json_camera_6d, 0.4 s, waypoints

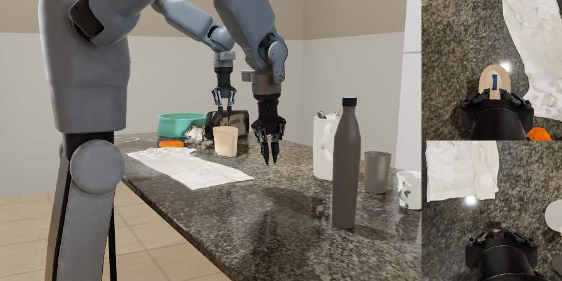R 161 55 1163, 10 94 31, 89 -22 39, 21. L 54 -80 1624, 3 100 4, -97 4 -24, 23. Camera 331, 0 -99 -17
{"right": {"position": [0.161, 0.055, 1.163], "rotation": [-0.442, -0.242, 0.864, 0.892, -0.221, 0.394], "gripper": 0.021}, "left": {"position": [0.054, -0.080, 1.624], "rotation": [0.240, 0.028, -0.970, -0.970, 0.040, -0.239], "gripper": 0.023}}

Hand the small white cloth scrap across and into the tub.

{"right": {"position": [0.151, -0.005, 1.259], "rotation": [-0.467, -0.448, 0.762, 0.844, -0.483, 0.233], "gripper": 0.000}, "left": {"position": [0.074, -0.117, 1.569], "rotation": [0.471, -0.249, -0.846, -0.867, 0.044, -0.496], "gripper": 0.018}}
